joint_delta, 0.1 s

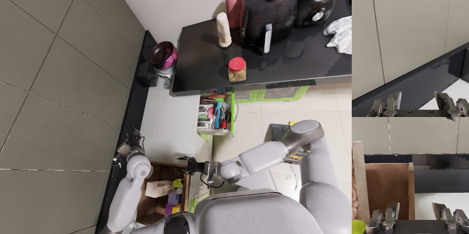R joints -9 68 -67 125 53 -13 31, 251 289 37, 28 94 -17, 96 -28 0, 52. L joints 148 -9 -129 -134 -122 16 -72, 458 483 188, 77 48 -42, 53 -85 0, 51. Camera 149 -43 848, 41 31 -86, -13 -91 -39

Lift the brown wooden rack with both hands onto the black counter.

R495525500482499497511494 L500500500500500500500499
